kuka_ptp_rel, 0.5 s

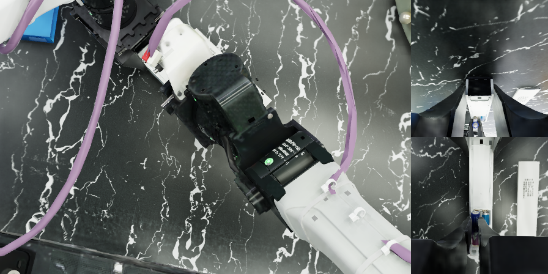R joints 49 104 57 2 -6 -5, 283 42 44, 39 60 -70, 84 -54 1, 9. L joints -21 123 89 -58 7 -77, 340 121 15, -7 -10 -99, 84 -54 0, 28. Camera 143 -9 767, 13 3 -99, 22 -98 0

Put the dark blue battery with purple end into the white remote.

R: PTP_REL {A1 0.20, A2 0.03, A3 0.04, A4 0.09, A5 0.23, A6 0.08}
R: GRIP(24.6)
L: PTP_REL {A1 0.00, A2 -0.02, A3 0.04, A4 -0.08, A5 0.00, A6 0.00}
L: GRIP(18.2)
